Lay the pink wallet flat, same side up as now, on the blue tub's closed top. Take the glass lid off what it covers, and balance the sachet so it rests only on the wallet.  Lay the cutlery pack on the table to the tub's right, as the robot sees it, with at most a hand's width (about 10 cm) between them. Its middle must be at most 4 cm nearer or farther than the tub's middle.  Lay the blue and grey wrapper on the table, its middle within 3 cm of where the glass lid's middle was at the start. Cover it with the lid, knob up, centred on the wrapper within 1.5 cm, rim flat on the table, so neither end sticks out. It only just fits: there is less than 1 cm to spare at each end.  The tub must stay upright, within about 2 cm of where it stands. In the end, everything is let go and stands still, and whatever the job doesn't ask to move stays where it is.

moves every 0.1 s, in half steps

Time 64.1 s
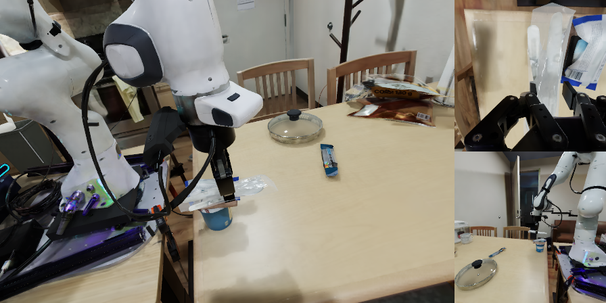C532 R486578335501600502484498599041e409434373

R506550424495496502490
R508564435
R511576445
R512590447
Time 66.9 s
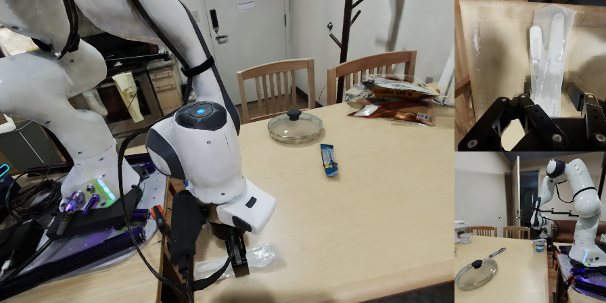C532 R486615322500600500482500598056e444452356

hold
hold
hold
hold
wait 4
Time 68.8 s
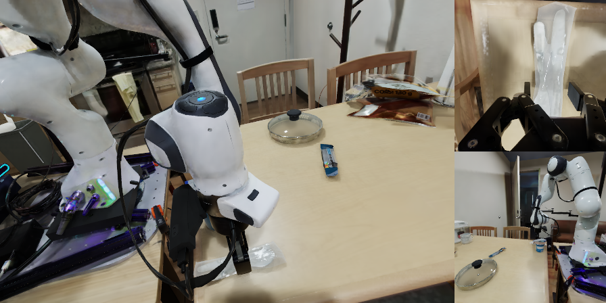C532 R488609320501600498483502599056e440449360

R502338526504492501500
R507330541504488501500
R526352566504478501532
R542378585501470503532
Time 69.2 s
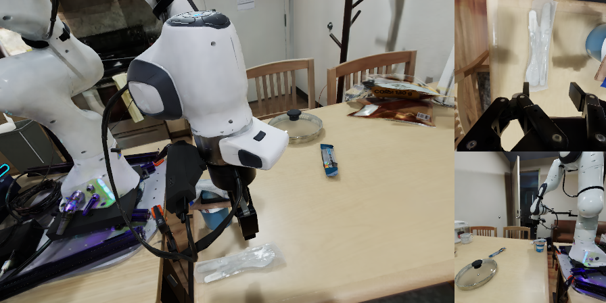C532 R494586325502600500477501597063e424439368

R547424589501468504529
R551462584498468506520
R553488572498470506511
R538500543497478508500
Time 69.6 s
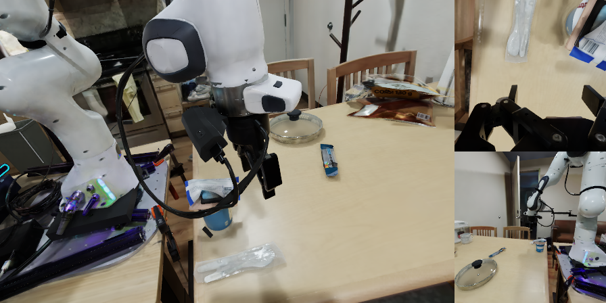C532 R503578340504600501463501593088e419436373

R542508538497478508500
R548514538497476508500
R557520548497472508500
R548518538497474508500
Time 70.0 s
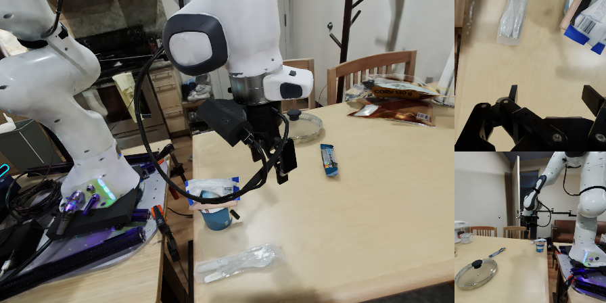C532 R510578348504600501455501589088e423437374

R550520539497472508500
R554522540497470508500
R562522547497468508500
R551520535497474508500
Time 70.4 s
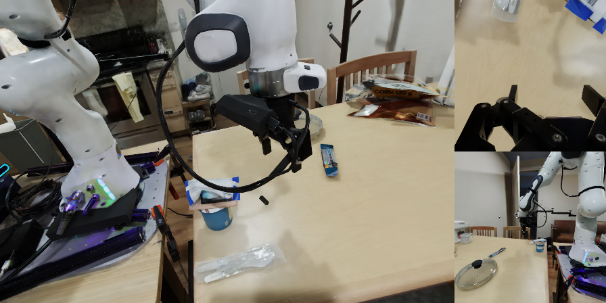C532 R518580357504600501445501584088e428439376

R554520538497472508500
R556522539497470508500
R564522546497468508500
R551520535497472508500
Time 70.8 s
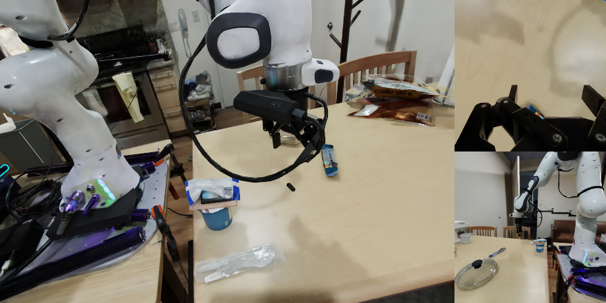C532 R526582365503600501436501577088e434442377

R554522538497472508500
R558522539495470507500
R566522547495468507500
R555520536496472505500
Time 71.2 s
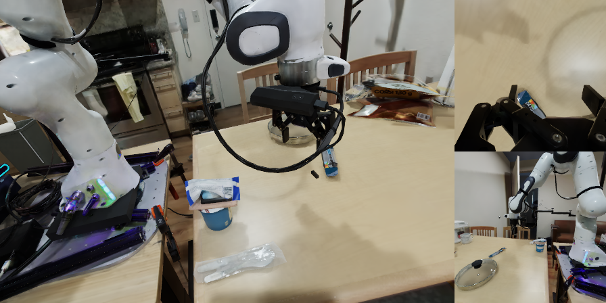C532 R534583373503600501428501570088e440445379

R556524539498472506500
R560526540497470508500
R566526547495466507500
R556522534496472505500
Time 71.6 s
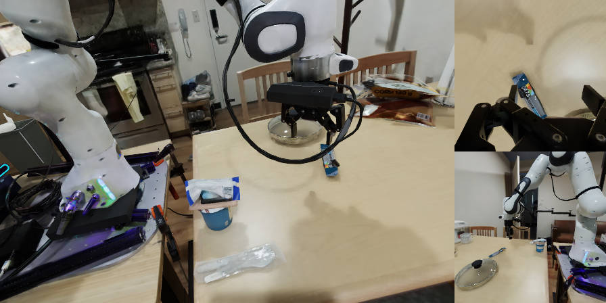C532 R542585382503600501421501561088e446449380

R559530538496470505500
R559536538496468505500
R567542545495464507500
R555538532495470507500
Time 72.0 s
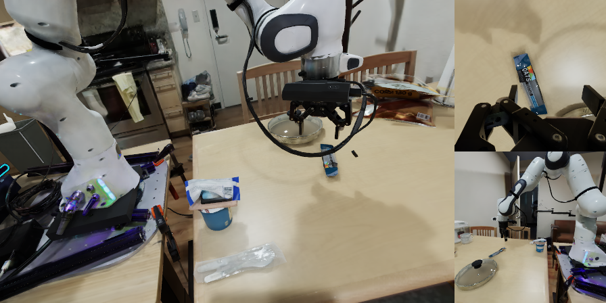C532 R549588390502600501414501551088e452454382

R553550529496468505500
R549558524496468505500
R546562520496468505500
R542560519496470505500
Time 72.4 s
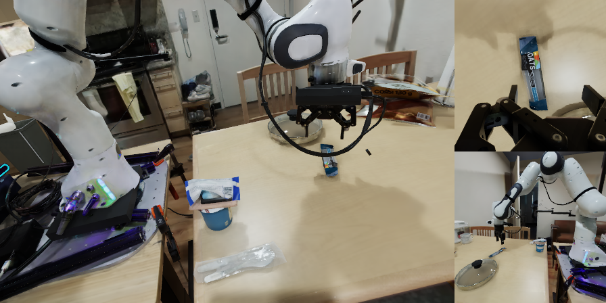C532 R555595395502600501408501540088e458460384

R535546510496476505500
R527542503497478503500
R520536497497480503500
R515534493497482503500
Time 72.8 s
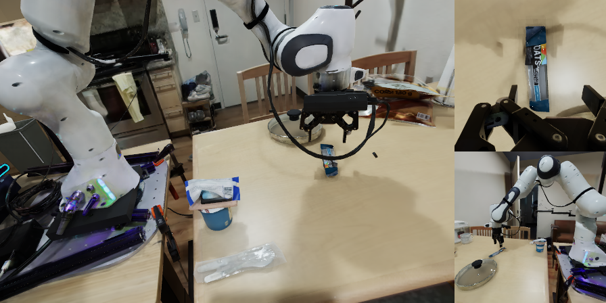C532 R558600398501600501405501533088e462465384

R513532492497484503500
R513532492497486501500
R513530492499486502500
R515530493499486502500
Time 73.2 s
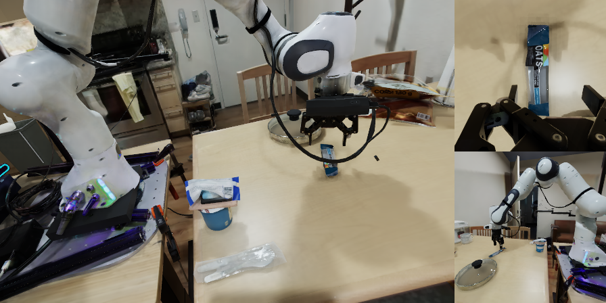C532 R558603398500600501404500529088e464467384

R515530493497486501500
R515524493498488499500
R513518492498490499500
R513514492498490499500
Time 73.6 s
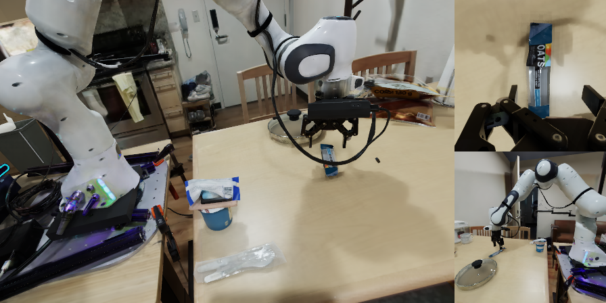C532 R558605398500600501404500527088e465469384

R512510489498492499500
R512510489498492499500
R512512491500492500500
R509512493500494500500
